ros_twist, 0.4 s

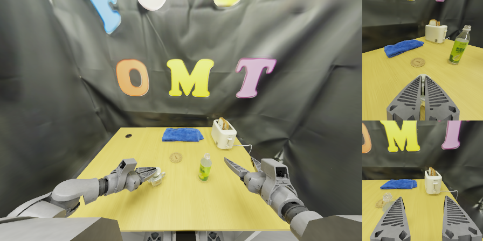R 214 -257 234, 93 1 -36, 1 -100 0, 119. L 242 172 111, 62 -57 -54, -68 -73 0, 8. Base. Camera -118 26 648, 86 -1 -51, -1 -100 1

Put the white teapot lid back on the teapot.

right_twist: {linear: {x: 0.000, y: 0.000, z: 0.000}, angular: {x: 0.00, y: 0.00, z: 0.00}}
right_gripper: {position: 0.119}
left_twist: {linear: {x: -0.006, y: 0.006, z: -0.005}, angular: {x: 0.00, y: 0.01, z: 0.01}}
left_gripper: {position: 0.004}
cmd_vel: {linear: {x: 0.000, y: 0.000}, angular: {z: 0.000}}
